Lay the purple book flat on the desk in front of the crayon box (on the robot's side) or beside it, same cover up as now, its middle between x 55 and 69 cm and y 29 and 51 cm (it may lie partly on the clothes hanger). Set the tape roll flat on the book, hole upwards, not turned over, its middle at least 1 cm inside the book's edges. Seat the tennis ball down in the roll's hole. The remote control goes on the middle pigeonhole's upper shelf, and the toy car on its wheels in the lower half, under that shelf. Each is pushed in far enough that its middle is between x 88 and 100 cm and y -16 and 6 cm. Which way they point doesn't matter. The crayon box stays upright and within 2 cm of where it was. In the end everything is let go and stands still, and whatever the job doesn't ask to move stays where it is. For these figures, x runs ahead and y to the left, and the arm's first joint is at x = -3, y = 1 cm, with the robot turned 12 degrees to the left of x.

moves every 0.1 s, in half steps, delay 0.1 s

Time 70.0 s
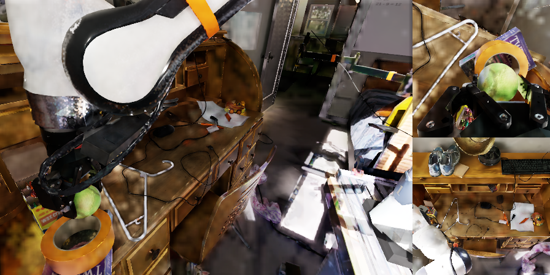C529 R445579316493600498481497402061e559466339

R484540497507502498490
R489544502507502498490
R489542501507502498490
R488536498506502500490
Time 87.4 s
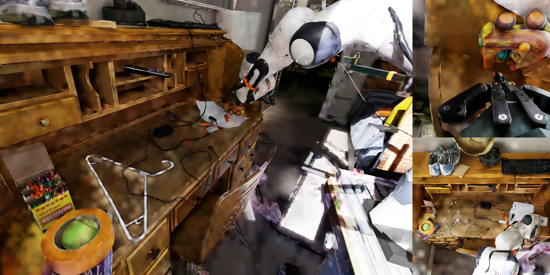C529 R557588534508571570400502509000e577497391

R502492456497488503500
R502492456497488503500
R502490465499490504500
R502490471499492504500
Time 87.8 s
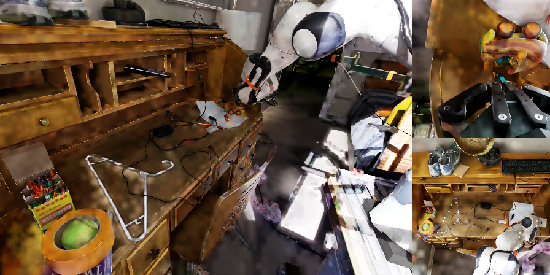C529 R557588531505572570400502505000e578493390

R500490475499494504500
R501490479499496504500
R500490481499496504500
R500490481499496504500
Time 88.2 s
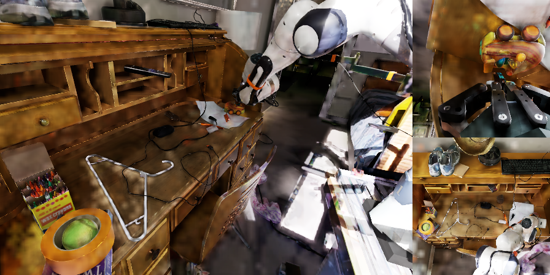C529 R557588530504572570400502503000e578492390

R501492484
R505496487
R505500491
R504502495
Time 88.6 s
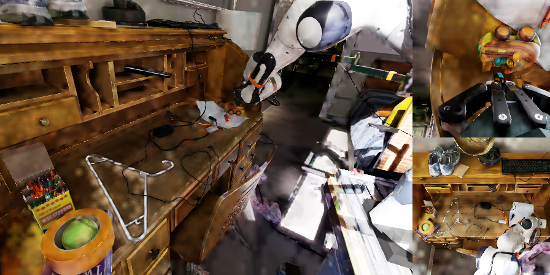C529 R557587528501572569400500502000e579489389

R503504499
R501504503
R501502504
R500500506
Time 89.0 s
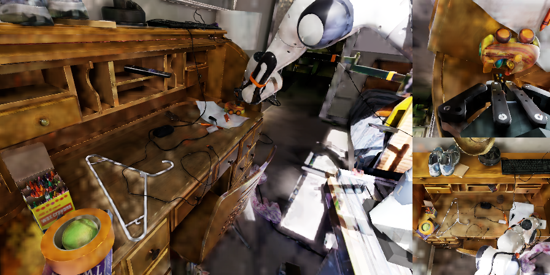C529 R557587527501572569400500502000e580488389

R498500506
R498500506
R498500506
R498500506
R498500506
R498500506
R501502504
R501502504
R501504504
R501504504
R501504503
R501504503
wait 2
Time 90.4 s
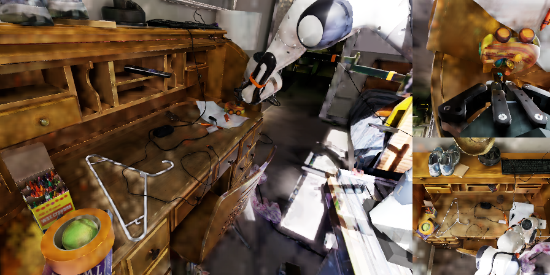C529 R557587527501572569400500502000e580488389

hold
hold
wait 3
R503498499492486499514
R504496499486472497514
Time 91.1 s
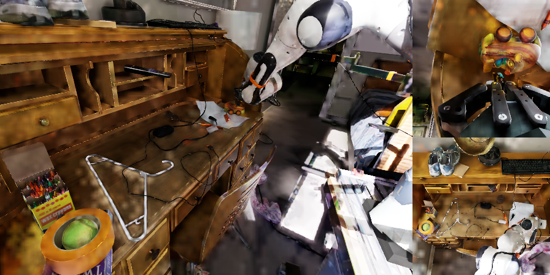C529 R557587528501572569400500501001e581488390

R508492501482458498525
R515480501482452498516
R513470500484450499526
R504470495486448497519
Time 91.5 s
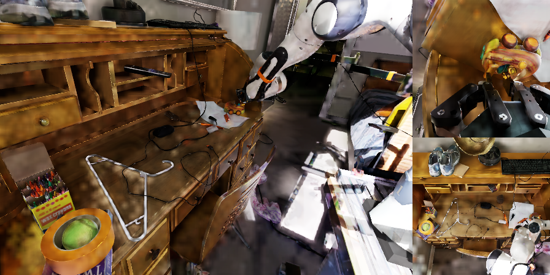C529 R559590528492577564401501485021e592487396

R495478490488446498521
R487486487489444501512
R487490489495442502521
R489494494499442504513
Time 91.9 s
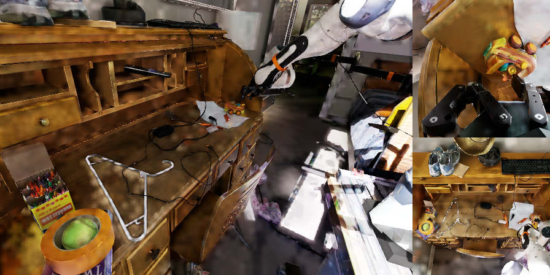C529 R562587529475581553409500458050e615485401

R491500497502444507518
R488504498505444510511
R485504499509444511514
R485504501512446515508
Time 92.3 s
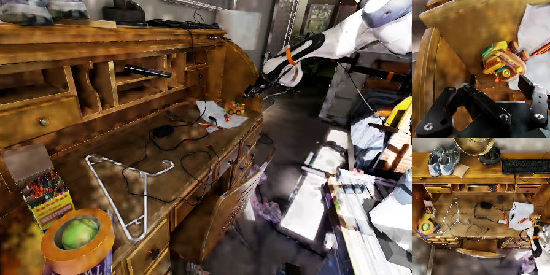C529 R564586528459580544424497435068e631491403

R484502503514446515511
R482502502515448518500
R480502502519448519508
R480502502521450520500
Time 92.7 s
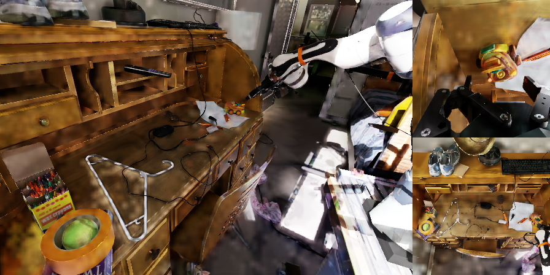C529 R566587528443575535444497417080e642501404

R478500503516464516500
R474498502509478510500
R471496498505486504500
R466490495504490501500
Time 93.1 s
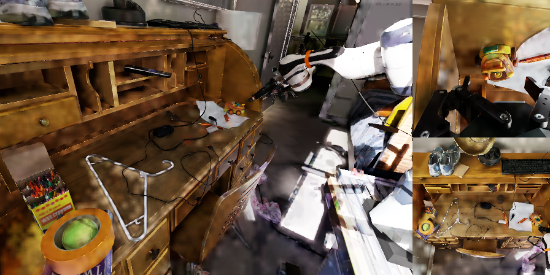C529 R567588529433568531457499410084e647510404

R467488493503492499500
R468490493501492498500
R475492493501494498500
R484496497
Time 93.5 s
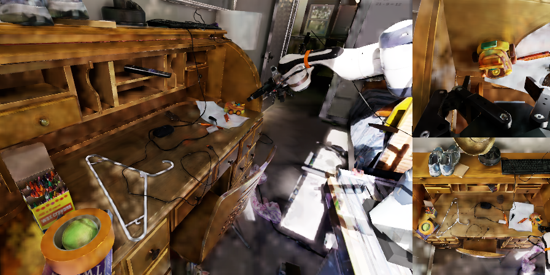C529 R564587529432567529460499408084e646512404

R496500499
hold
R504502499
R504502499
